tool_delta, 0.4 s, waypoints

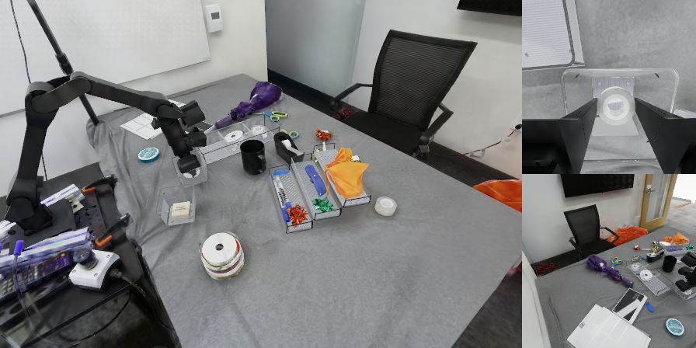R -270 558 680, 13 99 5, 42 -1 -91, 48. Camera 606, -4 66 75, 100 5 0

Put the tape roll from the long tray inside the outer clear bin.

R498500513500500500513
